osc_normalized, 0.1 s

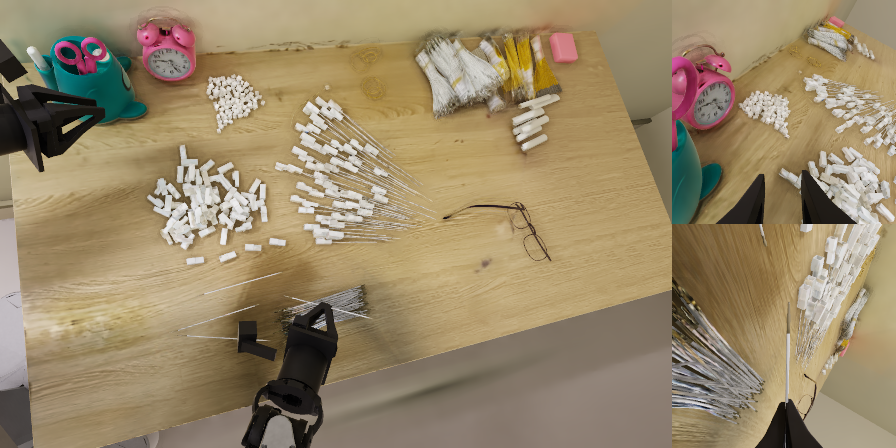R 569 -226 62, 80 33 -50, 35 42 83, 0. L 483 179 150, 93 -14 -33, -2 -95 33, 21. Camera 407 -173 776, 35 5 -94, 72 -65 24

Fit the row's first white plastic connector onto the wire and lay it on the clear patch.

[0.000, 0.000, 0.000, 0.000, 0.000, 0.000, 1.00, 0.044, -0.096, 0.005, -0.010, -0.003, -0.052, 0.51]
